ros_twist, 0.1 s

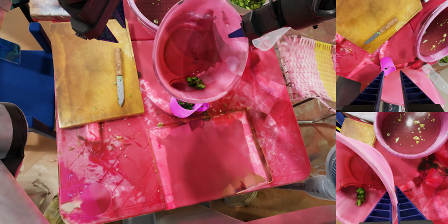R 466 -111 262, 34 31 -89, 45 -88 -13, 10. L 470 173 274, 7 -34 -94, 81 -53 25, 36. Camera 166 188 705, 24 -22 -95, -15 -97 18

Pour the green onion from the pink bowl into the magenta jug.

right_twist: {linear: {x: -0.007, y: 0.012, z: 0.014}, angular: {x: -0.08, y: 0.72, z: 0.06}}
right_gripper: {position: 0.000}
left_twist: {linear: {x: 0.000, y: 0.000, z: 0.000}, angular: {x: 0.00, y: 0.00, z: 0.00}}
left_gripper: {position: 0.036}
